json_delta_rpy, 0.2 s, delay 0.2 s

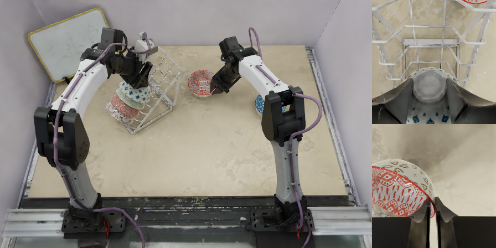R 473 -103 78, 29 17 -94, -64 -70 -32, 5. L 452 161 180, 44 -53 -73, -77 -63 -1, 48. Camera -165 15 963, 48 -1 -87, 0 -100 1

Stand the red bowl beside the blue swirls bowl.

{"right": {"position": {"x": 0.3, "y": 0.2, "z": 0.2}, "grip": 0.00}, "left": {"rotation": {"roll": 0.0, "pitch": 0.0, "yaw": -0.1}, "grip": 0.05}}
